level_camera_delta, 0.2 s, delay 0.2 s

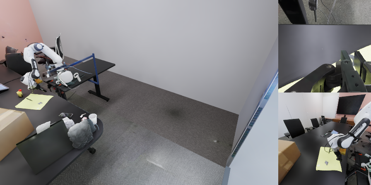R -1323 1218 1816, 31 83 46, 84 -1 -54, 13. Camera 1281, 0 56 83, 100 0 0

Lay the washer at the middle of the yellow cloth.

R420515407489501509499
